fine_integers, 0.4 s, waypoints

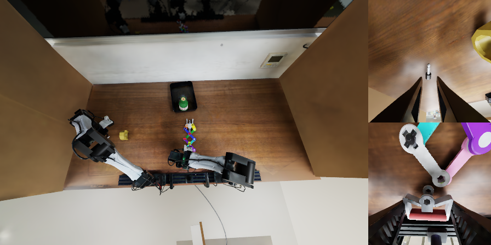R 91 19 23, 1 1 -100, -7 -100 -1, 76. L 293 568 55, -11 7 -99, -52 -85 0, 28. Camera 28 26 910, 37 0 -93, -4 -100 -1
9083,1910,2305,-31302,1113,-145,7646,29275,56823,5547,-29808,8414,1966,2753

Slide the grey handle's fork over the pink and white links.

9346,1879,2311,-31325,1225,-326,3538,29258,56789,5512,-29870,8358,2008,2710
